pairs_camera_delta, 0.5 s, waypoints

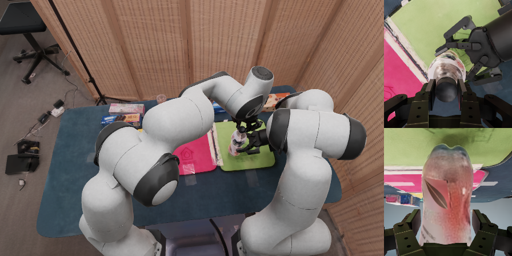R 219 74 1124, -91 26 33, 5 85 -52, 62. L 217 -2 1007, 0 51 86, 87 42 -25, 26. Camera 1101, -2 -52 -85

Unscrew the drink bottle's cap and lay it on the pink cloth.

R: position x=+4 y=+4 z=+5 rotation rx=+0.0 ry=+1.2 rz=-0.4 grip=-40 | L: position x=-57 y=-17 z=-29 rotation rx=-0.6 ry=+0.2 rz=-1.4 grip=-26
